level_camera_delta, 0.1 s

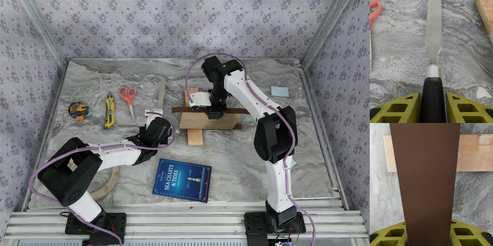R 101 845 521, -13 99 0, -5 -1 100, 22. L -109 898 490, 3 63 77, 100 1 -5, 21. Camera 971, 0 87 49, 100 0 0

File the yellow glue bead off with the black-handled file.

R498503499499499499478 L498493498500500500479
